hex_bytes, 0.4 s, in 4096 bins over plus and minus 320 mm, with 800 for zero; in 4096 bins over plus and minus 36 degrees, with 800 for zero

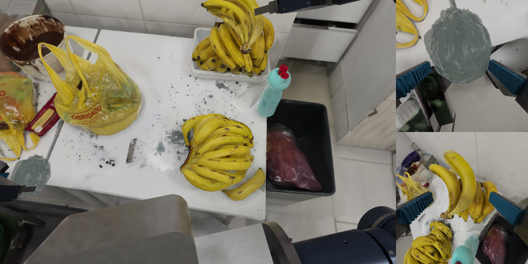R 197 509 611, -60 65 46, 78 34 52, 92. L -521 761 208, 10 97 24, 92 0 -40, 91. Camera 818, 0 90 43, 100 0 0

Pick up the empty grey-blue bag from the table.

800800800800800800000800801893800800800009
